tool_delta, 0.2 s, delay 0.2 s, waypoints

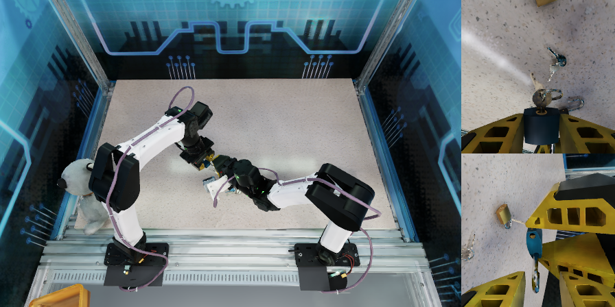R -57 837 457, -65 34 68, -23 -94 25, 23. L -95 847 463, 24 97 -5, 67 -12 74, 24. Camera 949, -1 86 51, 100 1 0

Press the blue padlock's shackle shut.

R501495501502502502499 L500500500501500499476
